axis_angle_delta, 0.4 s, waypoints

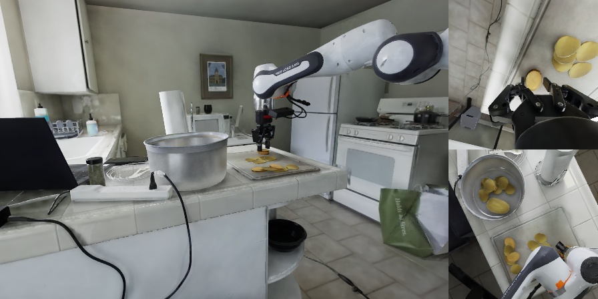R 775 -149 34, 3 -4 -100, 4 100 -4, 54. Camera 219 692 243, 67 -71 -21, -73 -68 -3

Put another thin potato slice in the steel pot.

position: -13.8 7.9 1.7; rotation: 0.03 0.08 1.00 26.6; gripper: 8.3
